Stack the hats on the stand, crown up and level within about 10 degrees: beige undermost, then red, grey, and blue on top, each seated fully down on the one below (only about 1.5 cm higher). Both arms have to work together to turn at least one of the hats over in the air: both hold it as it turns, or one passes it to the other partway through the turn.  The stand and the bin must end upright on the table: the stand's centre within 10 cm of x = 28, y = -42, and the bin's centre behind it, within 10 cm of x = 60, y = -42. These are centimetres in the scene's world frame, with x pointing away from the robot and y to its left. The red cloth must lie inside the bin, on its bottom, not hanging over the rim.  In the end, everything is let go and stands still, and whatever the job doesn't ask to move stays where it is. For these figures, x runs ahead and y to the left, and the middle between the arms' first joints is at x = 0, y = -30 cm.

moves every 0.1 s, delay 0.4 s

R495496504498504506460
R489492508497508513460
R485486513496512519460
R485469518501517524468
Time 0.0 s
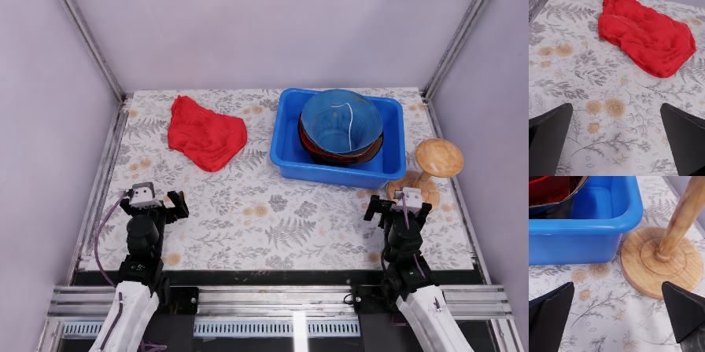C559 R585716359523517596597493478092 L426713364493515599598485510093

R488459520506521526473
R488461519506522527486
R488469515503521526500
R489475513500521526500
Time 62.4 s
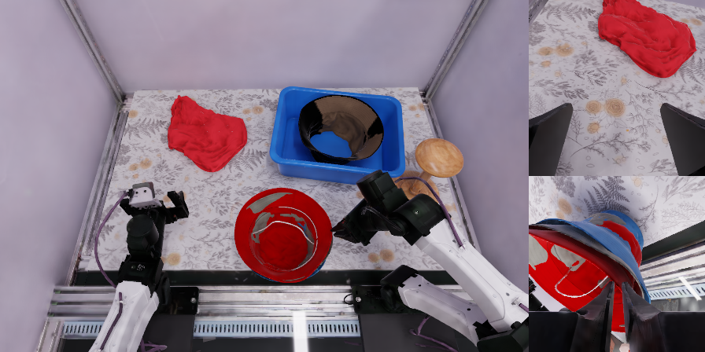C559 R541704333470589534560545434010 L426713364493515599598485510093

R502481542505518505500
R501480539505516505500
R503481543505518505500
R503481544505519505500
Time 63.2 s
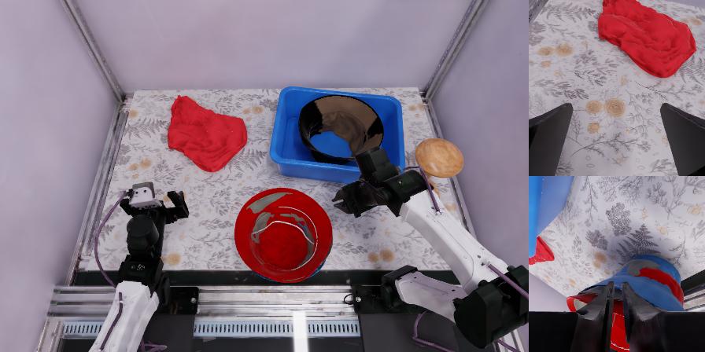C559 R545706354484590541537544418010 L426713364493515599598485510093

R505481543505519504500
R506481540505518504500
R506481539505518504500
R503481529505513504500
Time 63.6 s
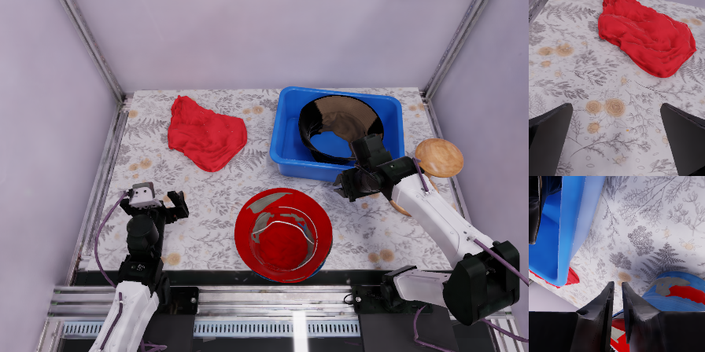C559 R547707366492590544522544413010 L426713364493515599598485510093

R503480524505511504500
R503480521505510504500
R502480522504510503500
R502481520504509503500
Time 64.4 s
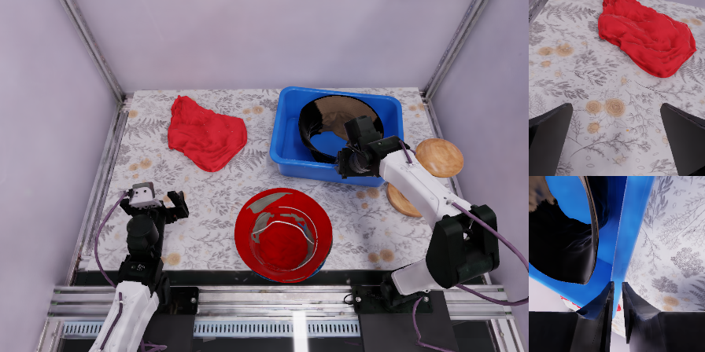C559 R550708383505589546498546411010 L426713364493515599598485510093

R502482512503505503500
R501482508502504503500
R500482506502502503500
R500482504502501503500
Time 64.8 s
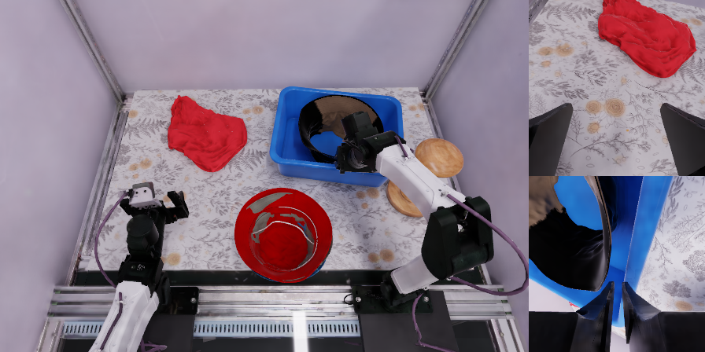C559 R550708387508588546493547412010 L426713364493515599598485510093

R500482502502501503500
R500483502502501503500
R499483502502500503500
R499485500
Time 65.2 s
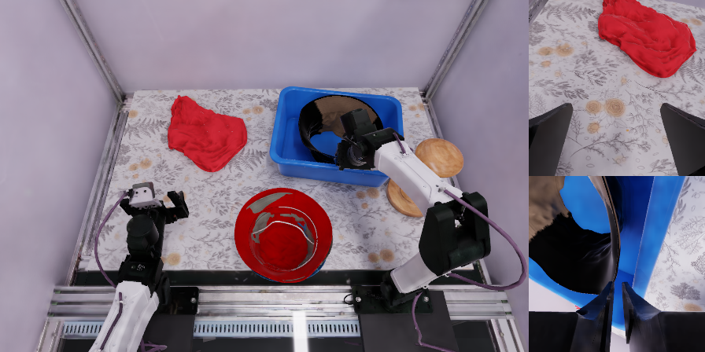C559 R551708389509588546490547412010 L426713364493515599598485510093

R499490497
R499495495
R498496495
R498495497
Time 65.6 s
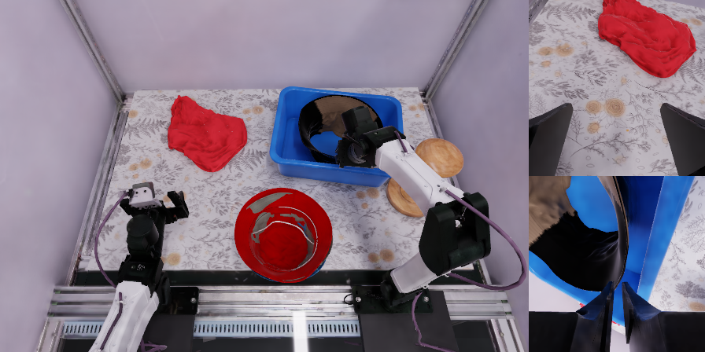C559 R551705391509587548489549413010 L426713364493515599598485510093

R498495499
R499496500
R499498501
hold
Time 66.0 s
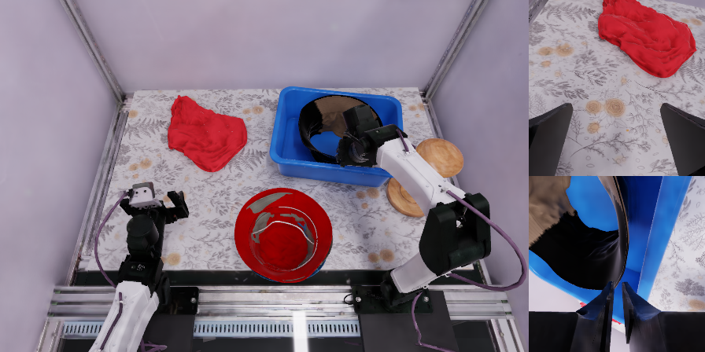C559 R551705390508588547488547413010 L426713364493515599598485510093

hold
hold
hold
R500506505500500499516
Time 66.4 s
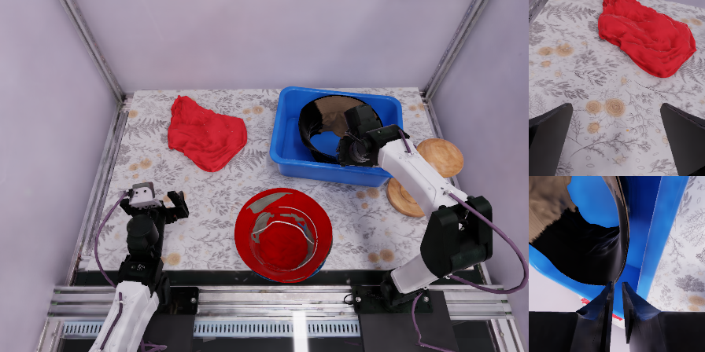C559 R551703389507588548488548413010 L426713364493515599598485510093

R501510509500500499516
R501516513500500500512
R502522515
R501525515
R499524511
R499524507
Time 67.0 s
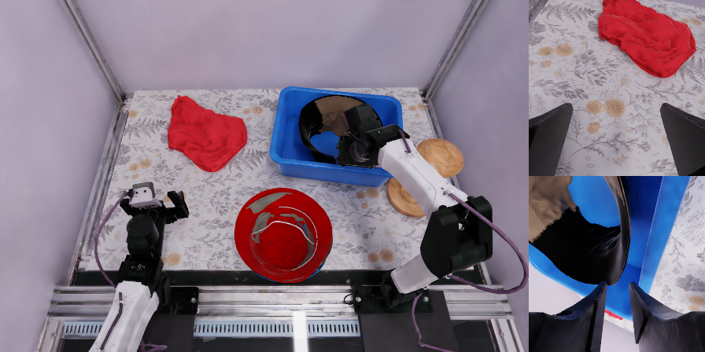C559 R551703390507587548488548413025 L426713364493515599598485510093

R500525505498499498500
R501527504497499498500
R502528503497499498500
R502529503497499498500
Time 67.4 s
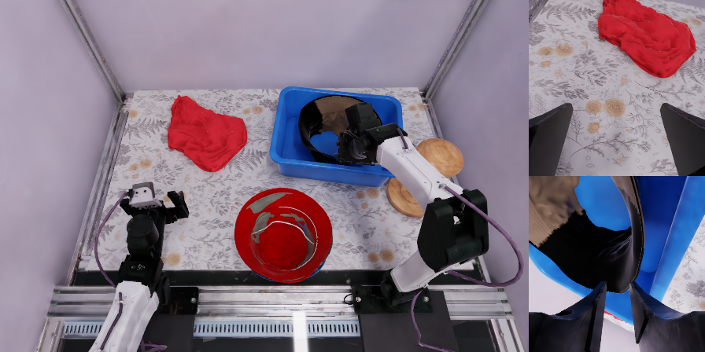C559 R551705394506587550486550415026 L426713364493515599598485510093

R502528502497499498500
R502524501497498498500
R501522500497498498500
R502520498496498498500
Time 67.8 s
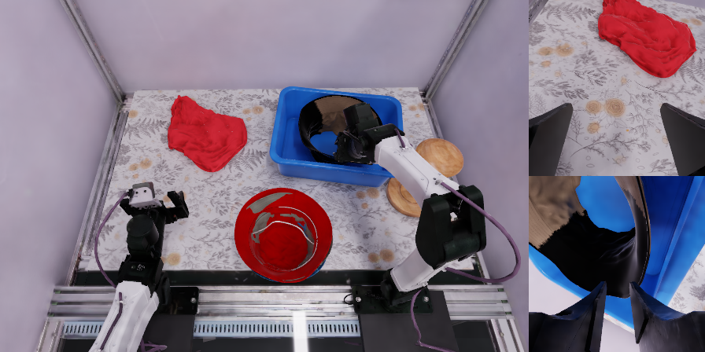C559 R551707396506586550486551415026 L426713364493515599598485510093

R501520497496499498500
R501520497496499498500
R501520497496499498500
R501518497496499498500
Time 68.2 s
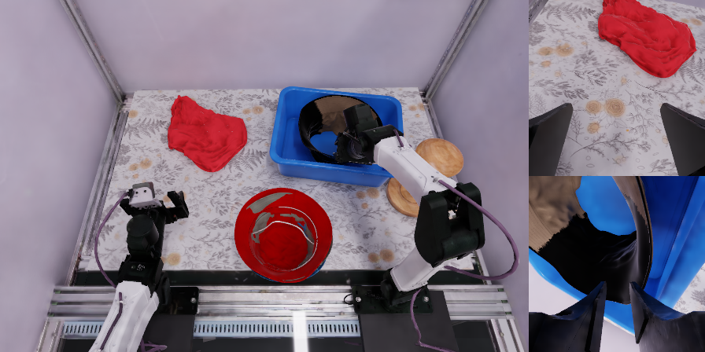C559 R551709397506586551486551415026 L426713364493515599598485510093

R501512497
R500504499
hold
R500498500
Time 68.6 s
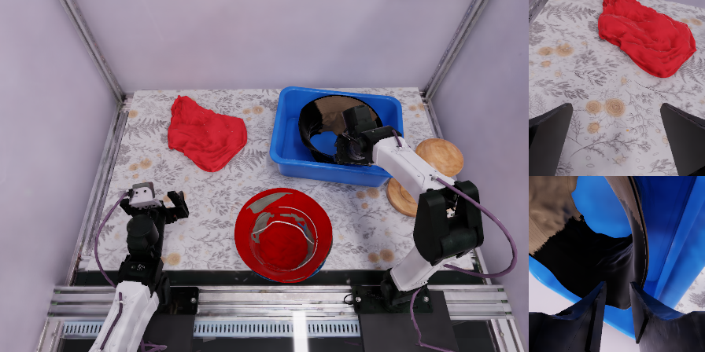C559 R551712397507587549487549414026 L426713364493515599598485510093

hold
hold
hold
R500499499501500500482
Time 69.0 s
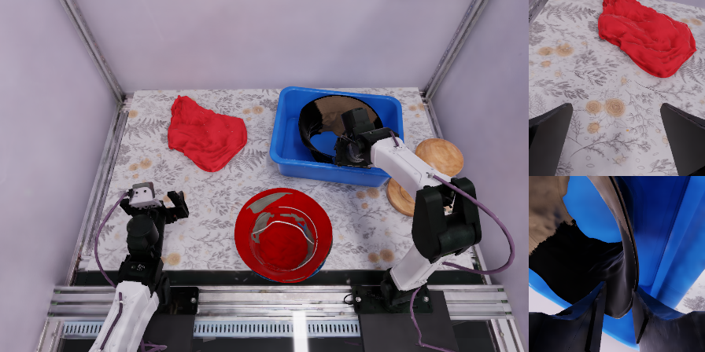C559 R551714396507588547488548413026 L426713364493515599598485510093

R500499499501500500482
R500503501501500500487
R500504504
R500505507
R501504506
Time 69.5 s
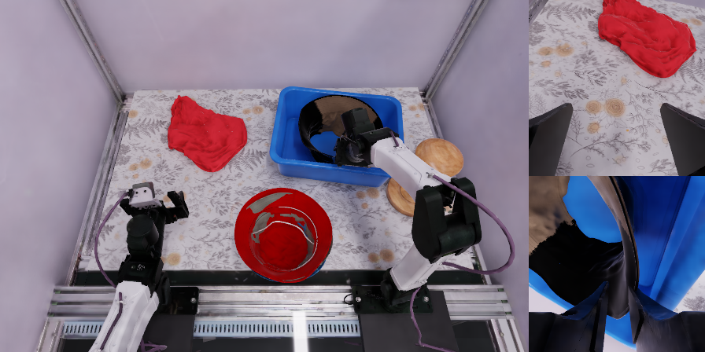C559 R551715396507588547488548413013 L426713364493515599598485510093

R501507506
R501510506
R502512508
R502513508
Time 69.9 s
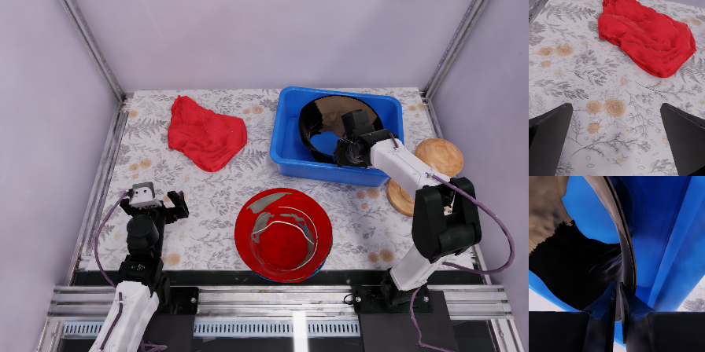C559 R551715396507587548488549413004 L426713364493515599598485510093

R502510507
R502507505
R501505504
R501504503
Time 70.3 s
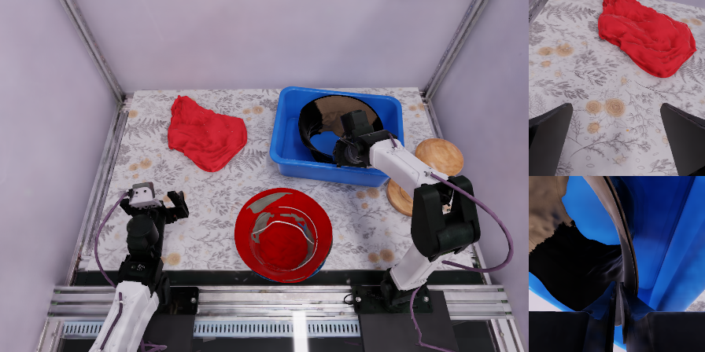C559 R551717397507587548489549413004 L426713364493515599598485510093

R502504503
R502504503
R501504503
R501503502
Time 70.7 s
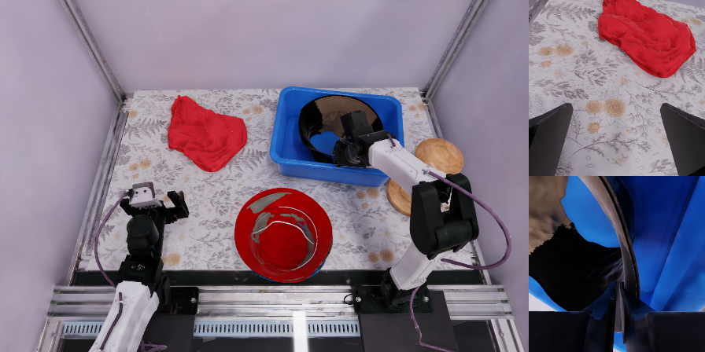C559 R551718398507587548489549414004 L426713364493515599598485510093

R500502501
hold
hold
hold
hold
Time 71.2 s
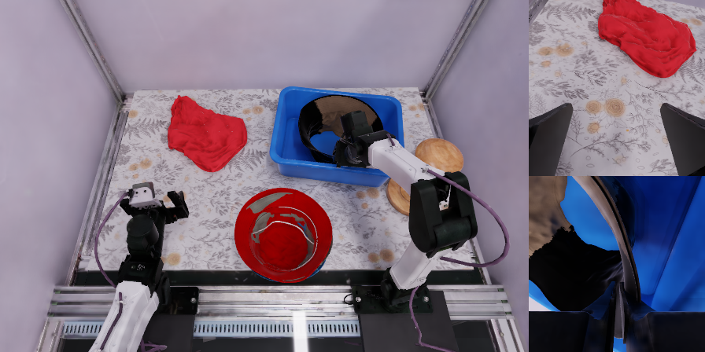C559 R552719399508587548488549413004 L426713364493515599598485510093

R499499500500500500496
hold
hold
hold
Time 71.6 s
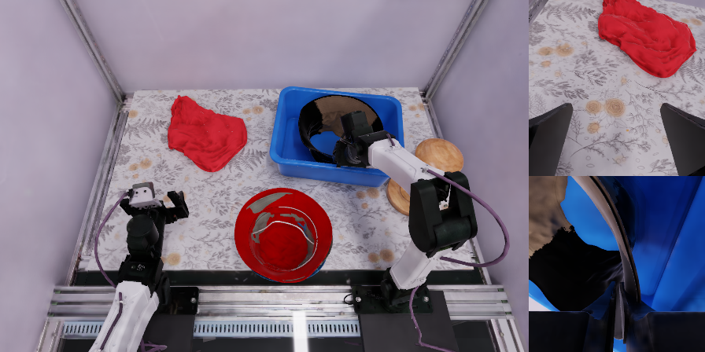C559 R552719399508587548488549413004 L426713364493515599598485510093

hold
R500488500
R500476500
R500455500
R500435500
R499420501
R500415498
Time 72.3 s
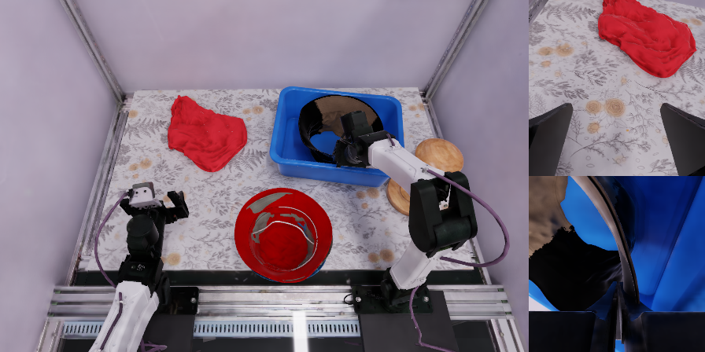C559 R552719399507587548488549413001 L426713364493515599598485510093

R499421482501495500500
R498430467500491499500
R496453451498486499500
R493465442499482499500
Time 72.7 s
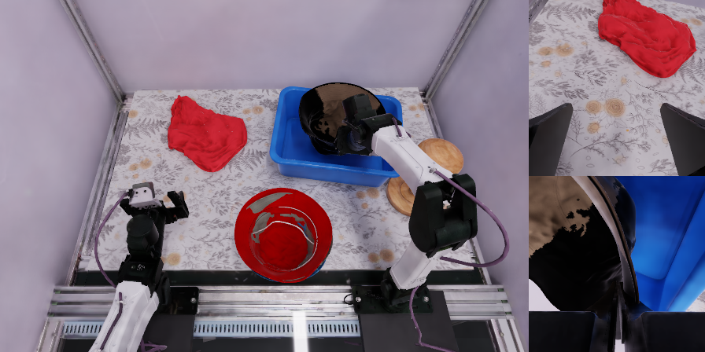C559 R551704402507587549488549414002 L426713364493515599598485510093

R491472443501481500500
R488481442501479500500
R486488444500478500500
R486492447500478500500
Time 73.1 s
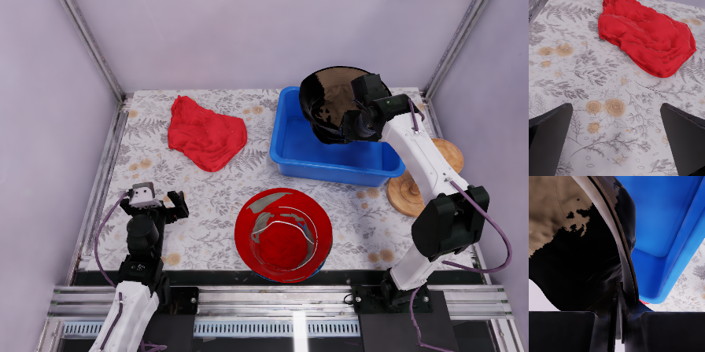C559 R551687396505587549493549413002 L426713364493515599598485510093

R485492448500478500500
R484490447501477501500
R484490451501479501500
R484491450501478501500
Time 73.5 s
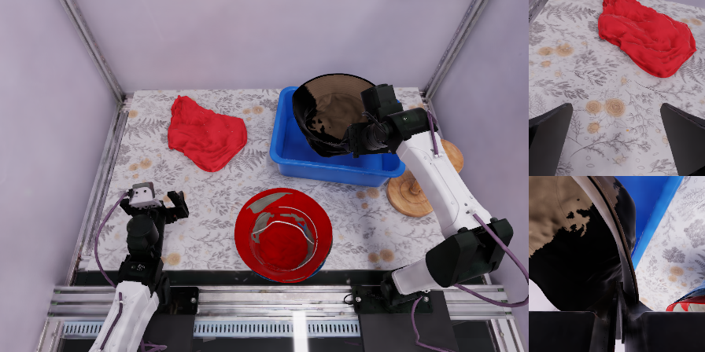C559 R549682381496587550508550414002 L426713364493515599598485510093

R484491449501477501500
R485493454500479501500
R485493452500478501500
R484493451500477500500
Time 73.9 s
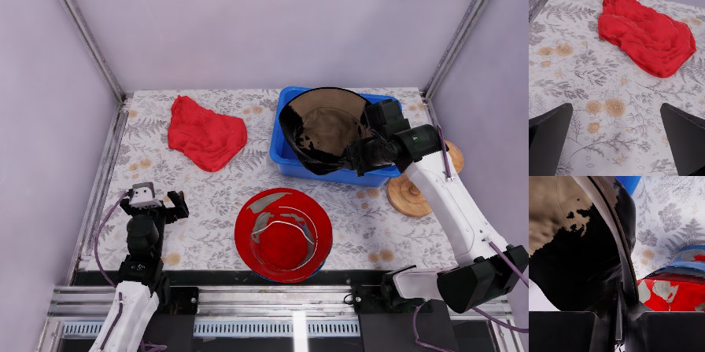C559 R545681368487587548524550417002 L426713364493515599598485510093

R485495456500480500500
R485495454500479501500
R486495453500479501500
R488496457500481501500
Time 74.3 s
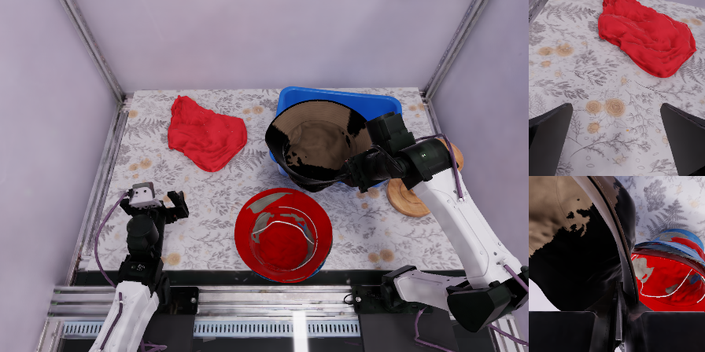C559 R541679355477586545539550423002 L426713364493515599598485510093

R487494455499479501500
R488495457499480501500
R489496459499481501500
R492495469500486501500
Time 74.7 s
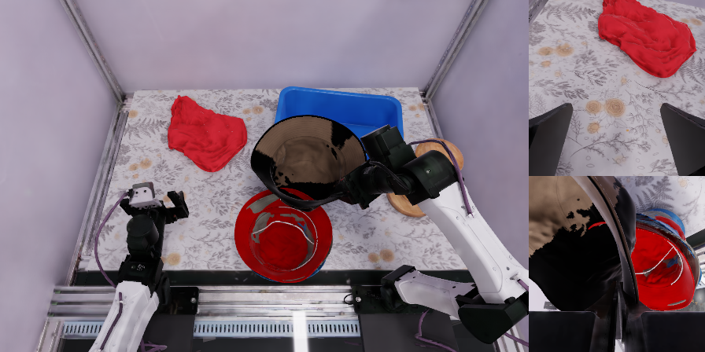C559 R537678343470586540554550432001 L426713364493515599598485510093

R495495473500489501500
R496495476500490501500
R495495477500490501500
R496495479500491502500
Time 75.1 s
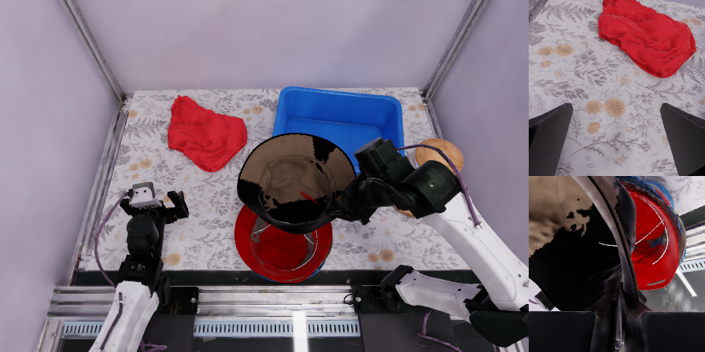C559 R533677332463587533565550443001 L426713364493515599598485510093

R497494482501493502500
R497494484501494502500
R498494484501494502500
R498495485500495502500
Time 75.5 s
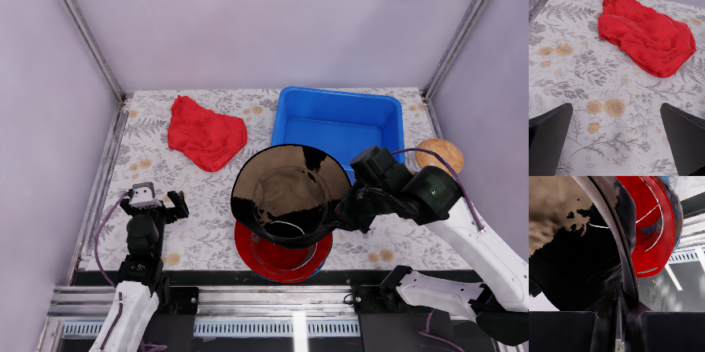C559 R531677327461587529570549448001 L426713364493515599598485510093

R498495486500495502500
R499495489500496502500
R500495492
R501495494
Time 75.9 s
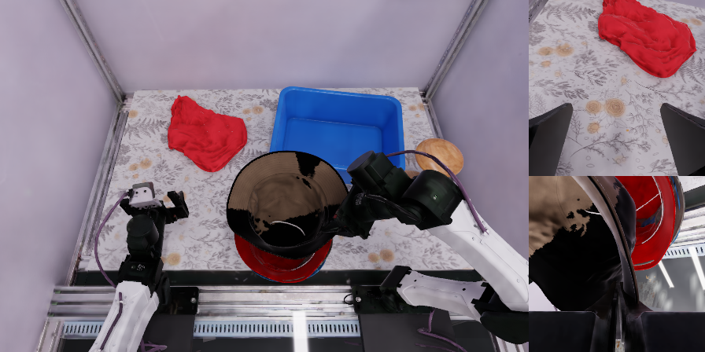C559 R530677323458587527573549453001 L426713364493515599598485510093

R501495494
R501495494
R501495494
R501495495
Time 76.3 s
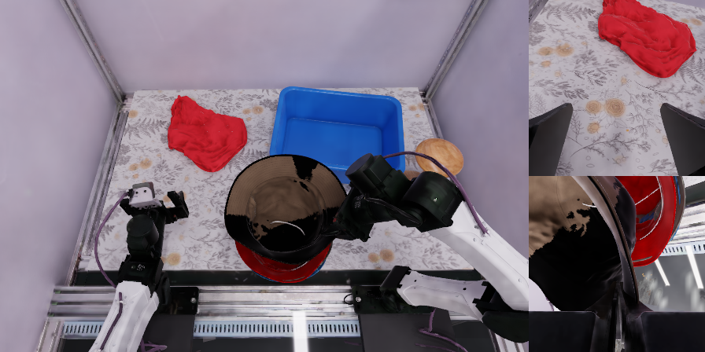C559 R529677321458587525575549455001 L426713364493515599598485510093

R500496496
R499497497
R498498499
R499498500
R499498501
R499498501
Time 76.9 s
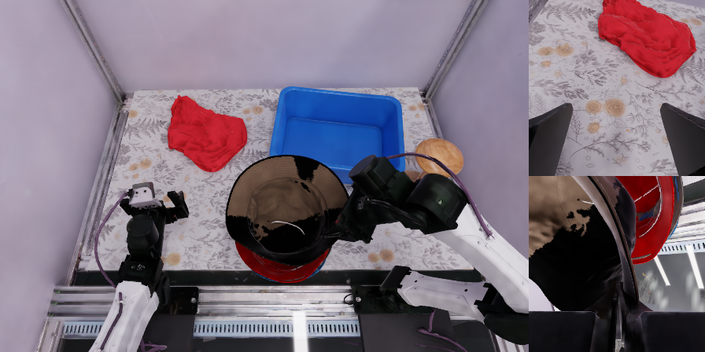C559 R530676320457587525575550456001 L426713364493515599598485510093

R499498501
R499498501
R499498501
R499498501
R499499501
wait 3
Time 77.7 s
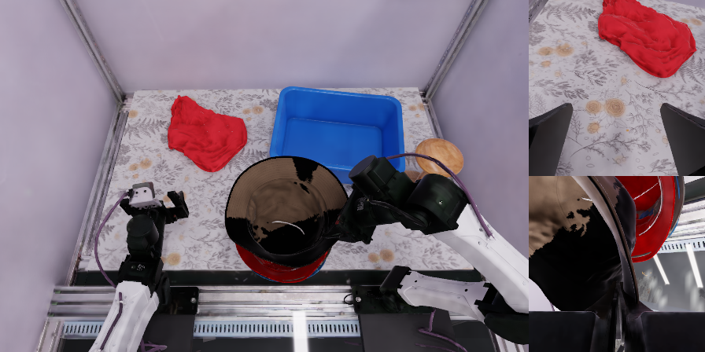C559 R530676319456587525575550456001 L426713364493515599598485510093

R499515501
R497530501
R497539501
R496545502
R494543505
R493537506502502503500
R493535506502502503500
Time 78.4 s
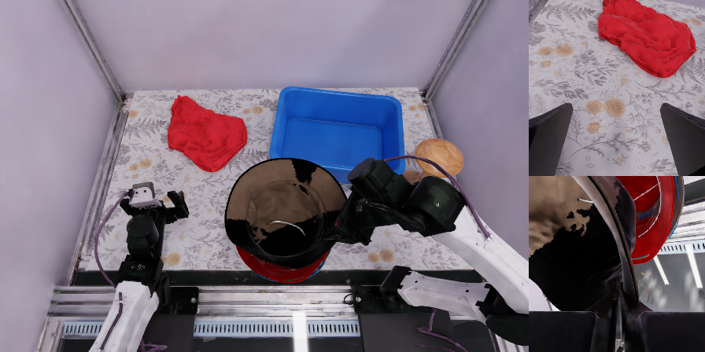C559 R530680319457587524575549457001 L426713364493515599598485510093

R493530507503502503500
R494529507503502503500
R496521506503502502500
R497517506503502502500
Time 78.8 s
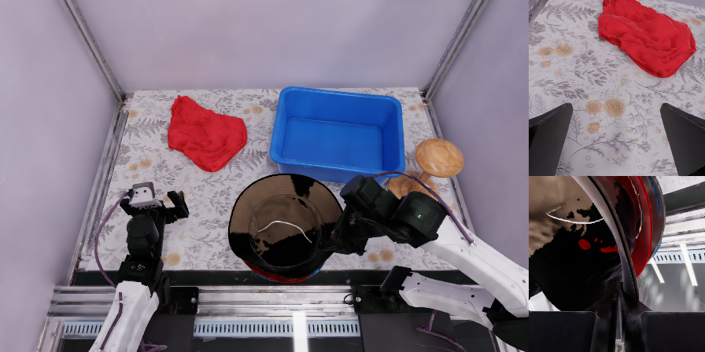C559 R530693318458588522576547456001 L426713364493515599598485510093

R497515506502502502500
R499518505
R500517504
R501516503
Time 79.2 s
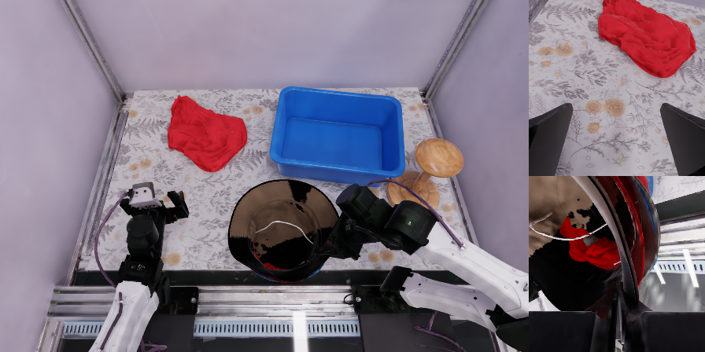C559 R529700318457587523576549457001 L426713364493515599598485510093

R501514503
R502515503
R502516502
R502515502
